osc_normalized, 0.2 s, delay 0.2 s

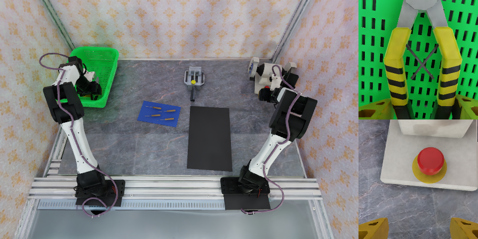R 437 -488 56, 61 -5 -79, -12 -99 -4, 48. L 492 421 23, 18 -6 -98, 4 -100 7, 45. Camera -187 -30 928, 49 0 -87, -2 -100 -1

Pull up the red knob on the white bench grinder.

[0.004, -0.005, 0.000, 0.000, 0.000, 0.000, -0.04, -0.003, 0.000, 0.002, 0.004, 0.009, 0.010, 1.00]
